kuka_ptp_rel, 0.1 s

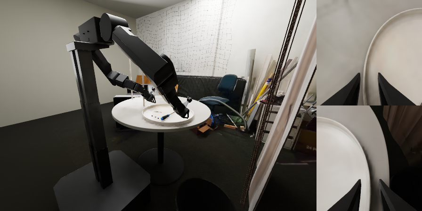R joints 0 57 41 -83 -84 -23 0, 347 -467 65, 68 -13 -72, -32 -94 -13, 29. L joints 35 -7 -82 70 69 49 -12, 462 -42 62, 66 -22 -72, -21 -97 11, 29. Camera -384 -854 409, 71 63 -31, 67 -75 0

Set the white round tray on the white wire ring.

R: PTP_REL {A1 0.01, A2 0.00, A3 0.01, A4 0.03, A5 -0.07, A6 0.02, A7 -0.02}
R: GRIP(30.0)
L: PTP_REL {A1 0.01, A2 0.05, A3 -0.01, A4 0.04, A5 0.00, A6 0.06, A7 -0.03}
L: GRIP(30.2)
